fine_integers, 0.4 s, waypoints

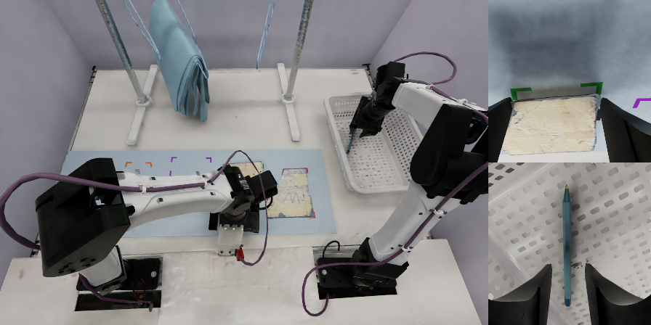R 425 -394 50, 33 -16 -93, -42 -91 1, 30. L 181 12 25, 2 0 -100, 5 100 0, 78. Camera -10 7 692, 44 -3 -90, -1 -100 3
42536,-39387,4982,29359,-6416,5505,2972,18083,1226,2474,721,31186,67,7772

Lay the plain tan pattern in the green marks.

42546,-39364,5010,29359,-6430,5507,2988,17976,1442,2093,1082,31162,270,3726
